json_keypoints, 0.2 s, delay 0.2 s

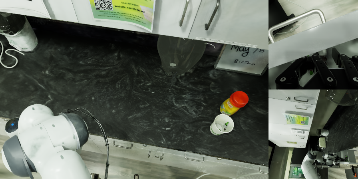R 348 408 -143, -14 0 -99, 51 86 -7, 37. Camera 160 -94 1026, 44 0 -90, 1 -100 1
{"arm": {"points": [364.4, 408.1, -24.1, 333.4, 384.2, -141.0, 362.6, 432.8, -144.9]}}

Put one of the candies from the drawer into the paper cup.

{"arm": {"points": [363.2, 406.2, -32.6, 333.9, 384.3, -150.2, 362.7, 432.1, -153.0]}}
